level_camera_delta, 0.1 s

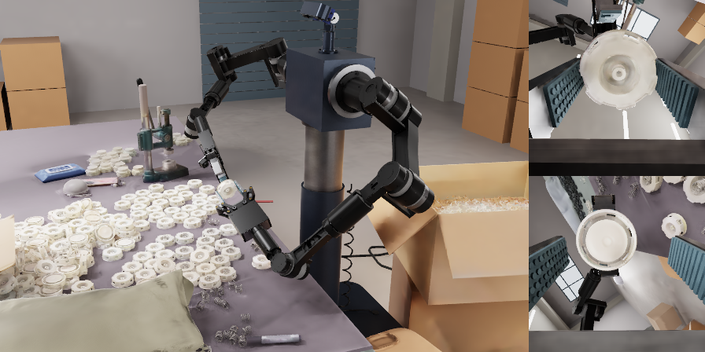R -132 646 1718, 31 43 -85, 25 83 51, 80. L -115 654 1668, -46 -28 84, -86 40 -33, 59. Camera 873, 0 34 94, 100 0 0

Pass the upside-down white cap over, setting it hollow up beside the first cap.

R501506509506504500502 L508507490491501496489
